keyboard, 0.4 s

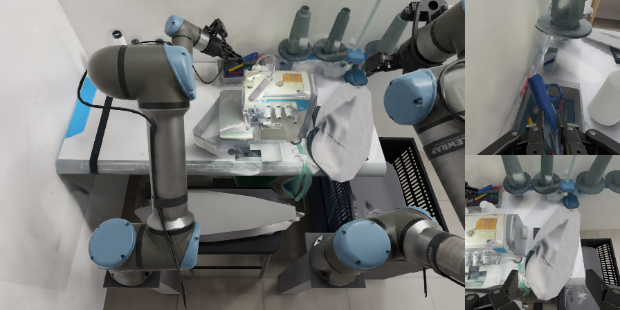R 399 515 539, 2 88 47, 100 -1 -2, 87. L 46 828 934, 78 60 17, 25 -6 -97, 20. Camera 919, 2 87 50, 100 -2 0

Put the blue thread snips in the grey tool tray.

L> a1 f7 x20
